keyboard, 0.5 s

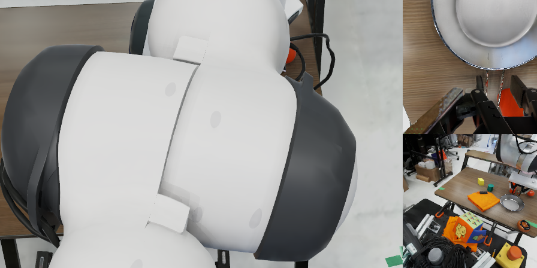R 62 890 567, 0 99 16, -100 0 1, 38. Camera 930, 0 88 47, 100 0 0

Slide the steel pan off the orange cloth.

> f7 e1
